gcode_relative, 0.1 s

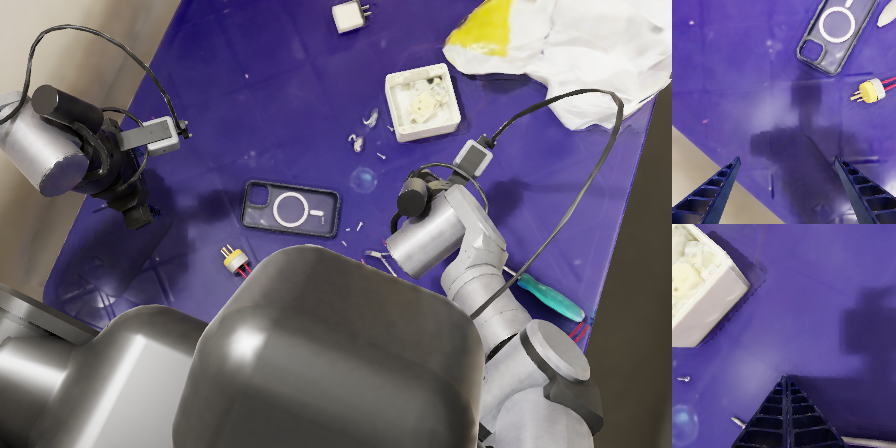R 463 -53 13, 52 2 -86, -19 -97 -14, 4. L 286 354 113, 24 -24 -94, -72 -69 -1, 95. Camera 52 -35 1284, 23 9 -97, 37 -93 0

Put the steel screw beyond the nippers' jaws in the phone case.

T1 G91 G1 X0.0 Y1.0 Z1.9 A-0.2 B-0.1 C0.6 S0.0
T2 G91 G1 X0.0 Y0.0 Z0.0 A0.0 B0.0 C0.0 S94.9
